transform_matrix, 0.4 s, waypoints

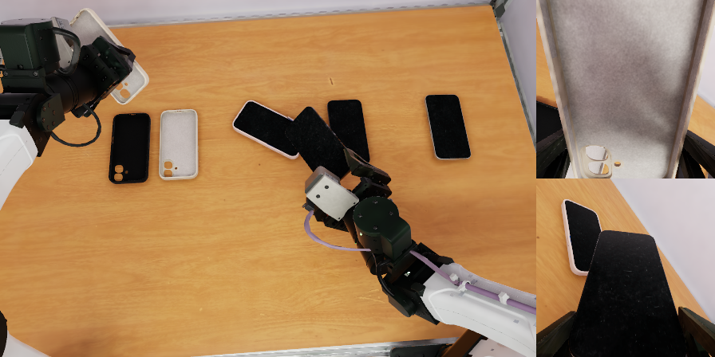R 322 -137 117, 90 22 -38, 43 -59 69, 72. L 498 223 196, 69 -29 -66, 25 -76 60, 75. Camera 58 -6 816, 35 -2 -94, -7 -100 -1
right matrix: 0.074 0.430 0.900 0.322 0.779 -0.588 0.217 -0.137 0.622 0.685 -0.379 0.117; gripper: 0.072
left matrix: 0.678 0.249 0.691 0.498 0.577 -0.762 -0.292 0.223 0.454 0.597 -0.661 0.196; gripper: 0.075

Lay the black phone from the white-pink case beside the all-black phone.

right matrix: 0.125 0.306 0.944 0.353 0.568 -0.802 0.185 -0.163 0.814 0.513 -0.274 0.133; gripper: 0.060
left matrix: 0.810 0.288 0.510 0.480 0.434 -0.881 -0.191 0.259 0.394 0.376 -0.839 0.135; gripper: 0.060
